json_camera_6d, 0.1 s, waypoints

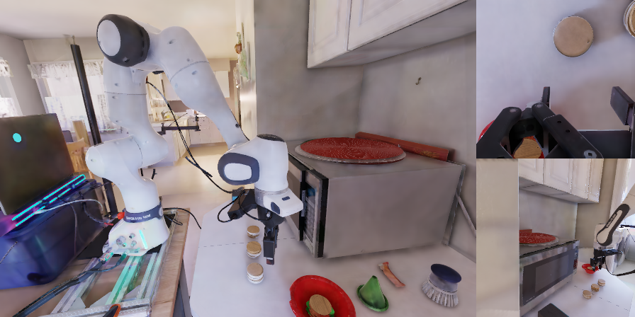R 99 277 563, 5 97 26, 28 -26 92, 65. Camera 523, -5 -96 -28
{"arm": {"position": [0.099, 0.277, 0.563], "rotation": [-0.959, -0.021, 0.284, 0.279, -0.261, 0.924], "gripper": 0.065}}

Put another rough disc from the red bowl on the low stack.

{"arm": {"position": [0.163, 0.310, 0.503], "rotation": [-0.810, -0.131, 0.572, 0.585, -0.257, 0.769], "gripper": 0.065}}
